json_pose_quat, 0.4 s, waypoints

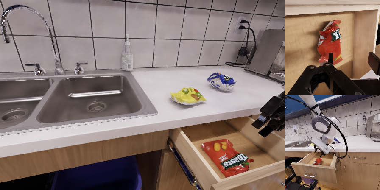R 399 -24 186, -2 64 -77, -1 77 64, 63. Camera 150 440 469, 86 -23 -45, -23 -97 5
{"arm": {"position": [0.399, -0.024, 0.186], "rotation": [0.007, 0.007, -0.940, -0.341], "gripper": 0.063}}

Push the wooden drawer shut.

{"arm": {"position": [0.355, -0.068, 0.195], "rotation": [-0.001, 0.009, -0.974, -0.227], "gripper": 0.008}}
